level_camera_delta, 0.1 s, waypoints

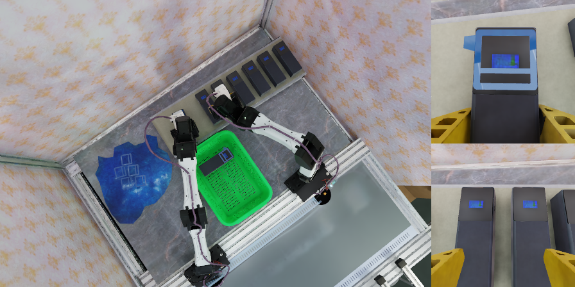R 25 1274 344, -34 78 53, 84 0 54, 73. L -135 1321 242, -14 86 49, 92 -8 40, 55. Camera 1424, 0 99 13, 100 0 0

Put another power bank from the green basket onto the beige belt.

R500500500500500500501 L480503504502482513459
